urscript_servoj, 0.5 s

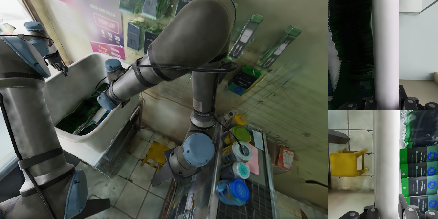R joints -48 -114 -119 -38 89 265, 469 -71 -16, 0 0 -100, 68 73 0, 25. L joints -84 -150 -51 -69 88 230, 845 259 -22, 0 -1 -100, 69 72 -1, 26. Camera -59 -40 663, 49 -36 -80, -37 -91 19
servoj([-0.8435, -1.9846, -2.0771, -0.6623, 1.5513, 4.6207]) # right
rq_move(182) # right
servoj([-1.4592, -2.6212, -0.8900, -1.2000, 1.5376, 4.0115]) # left
rq_move(180) # left

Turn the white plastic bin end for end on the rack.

servoj([-0.8378, -1.9864, -2.0734, -0.6653, 1.5519, 4.6491]) # right
rq_move(255) # right
servoj([-1.4622, -2.6362, -0.8518, -1.2246, 1.5370, 4.0230]) # left
rq_move(255) # left
